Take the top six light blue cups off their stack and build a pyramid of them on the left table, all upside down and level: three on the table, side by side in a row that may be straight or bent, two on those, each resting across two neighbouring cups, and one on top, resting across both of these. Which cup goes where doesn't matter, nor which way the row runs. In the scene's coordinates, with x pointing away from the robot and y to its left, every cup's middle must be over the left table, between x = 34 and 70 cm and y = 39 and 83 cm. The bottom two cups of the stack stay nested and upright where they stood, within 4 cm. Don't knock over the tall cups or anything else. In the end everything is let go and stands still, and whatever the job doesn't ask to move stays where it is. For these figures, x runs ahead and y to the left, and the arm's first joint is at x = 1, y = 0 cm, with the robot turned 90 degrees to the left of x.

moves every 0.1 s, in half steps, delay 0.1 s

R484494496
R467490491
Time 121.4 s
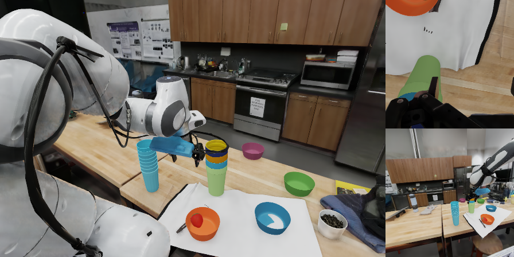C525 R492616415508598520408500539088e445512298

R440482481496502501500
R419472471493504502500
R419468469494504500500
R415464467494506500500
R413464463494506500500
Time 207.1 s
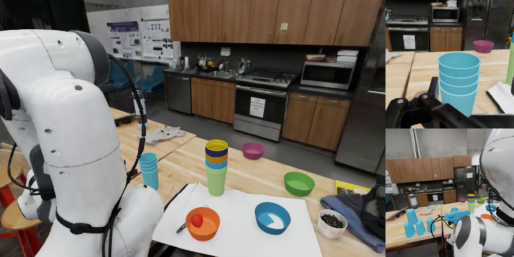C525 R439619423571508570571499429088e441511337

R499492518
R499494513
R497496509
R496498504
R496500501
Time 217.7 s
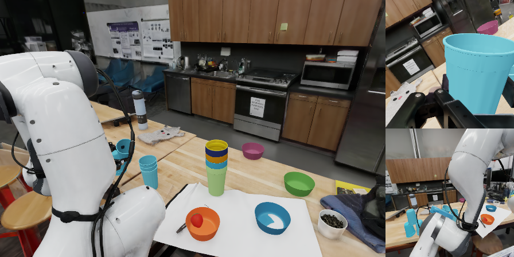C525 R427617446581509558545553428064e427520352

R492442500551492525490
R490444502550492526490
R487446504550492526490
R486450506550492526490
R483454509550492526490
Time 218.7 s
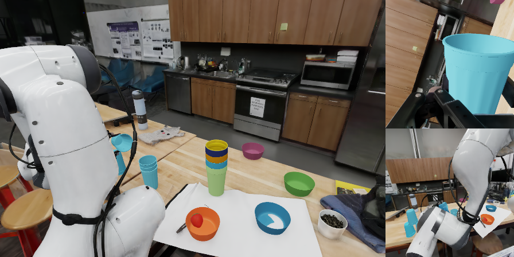C525 R422607451576505565513596477064e430517349

R466482529546492528490
R465488530546492528490
R464492532546490528490
R462494533547490529490
R464496534546490530490
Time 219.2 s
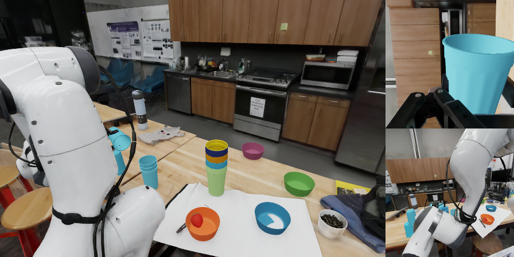C525 R418605455574503568491599506064e429518350

R464496534546490530490
R462496536543490531490
R462496536543490531490
R464498537543490531490
R464498537544490532490
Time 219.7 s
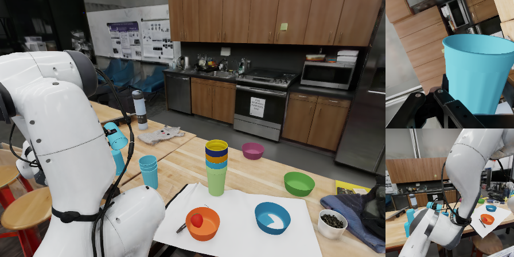C525 R413605460571500570468589532064e426520353

R464498537543488533490
R464498537541488532490
R465498539541488532490
R465498539541488532490
R464498540540488533490
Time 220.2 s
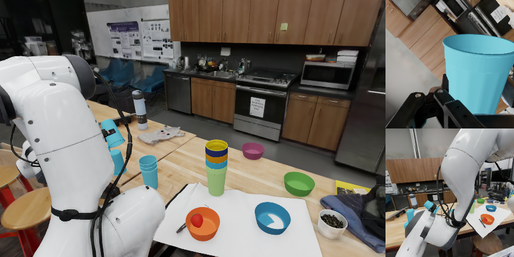C525 R408604465568498573447567552064e423523355

R462500539540488533490
R462498539540488533490
R464498537540488533490
R465498539540486533490
R465500539539486535490
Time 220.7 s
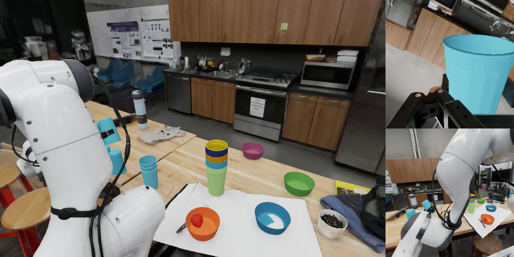C525 R404604470566496575431536562064e421525357

R464502540539486535490
R462504542539486535490
R458518546532488528490
R454532550526490522490
R462530542517492511490
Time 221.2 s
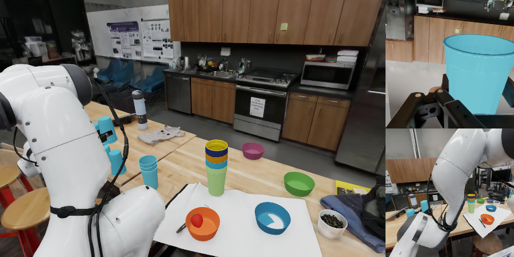C525 R398606475563495578423504563064e418529360

R469536534511494503490
R476538527506494497490
R482534521504494496490
R483530517503494494490
R485524516503496494490
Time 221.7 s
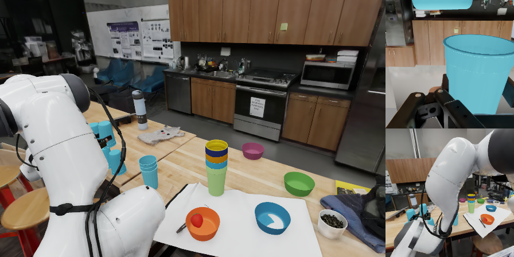C525 R396614478562494578422499562064e413534364

R486518514503496494490
R489514514501496493490
R490514513501496493490
R492514511501496493490
R490516510503496494490
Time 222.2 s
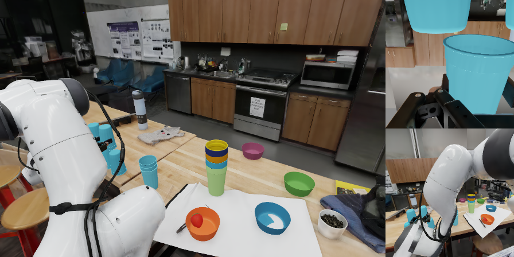C525 R395618479562494578422499562064e412537365

R490512510503496494490
R490506510503496494490
R492500509501496493490
R492496509501496493490
R492496509501496493490
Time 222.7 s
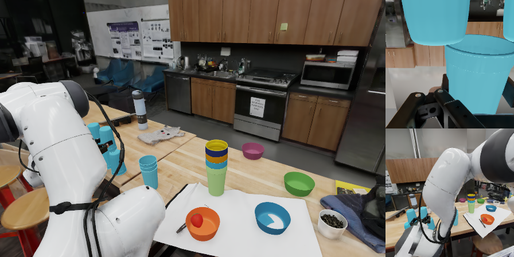C525 R395620479562494578422499562064e411539366

R493496507501496493490
R493496504
R493496502
R494496500
R494496497
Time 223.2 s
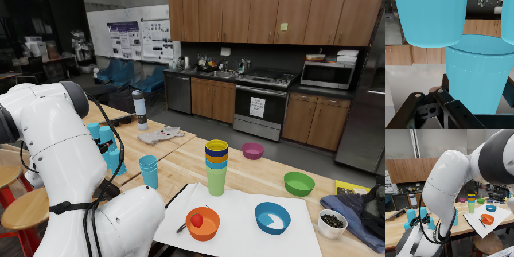C525 R394620480561492579421500561064e410539366

R497496497
hold
hold
hold
hold
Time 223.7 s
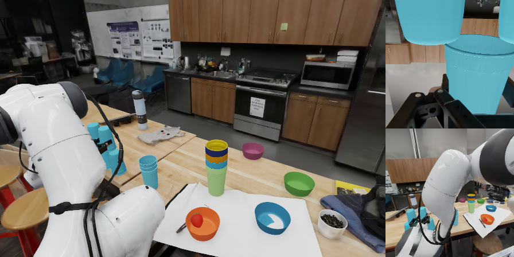C525 R394620480560491579421501561064e410539366

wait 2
R501498499499500501515
R501498499499500501515
R501498499499500501515
R501500499499500501508
R494494489
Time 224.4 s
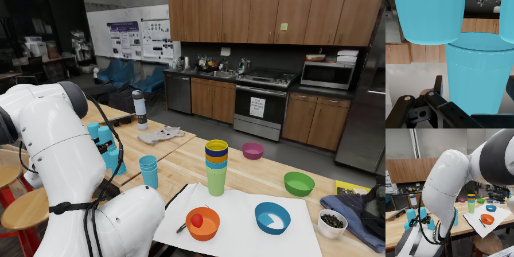C525 R394620480560491579421501561079e410539366

R487490479
R477486466
R471482455
R467478437
R464474423
